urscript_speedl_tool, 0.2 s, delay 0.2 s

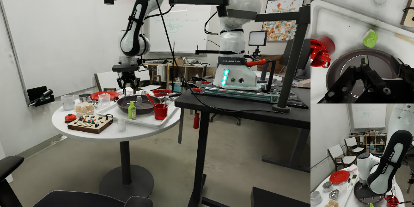R -150 268 957, 3 100 -2, -100 3 9, 50. Camera 430, 0 33 95, 100 0 0

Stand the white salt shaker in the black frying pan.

speedl(in_tool([0.133, 0.009, -0.001, 0.00, 0.00, 0.01]), a=5)
rq_move(115)
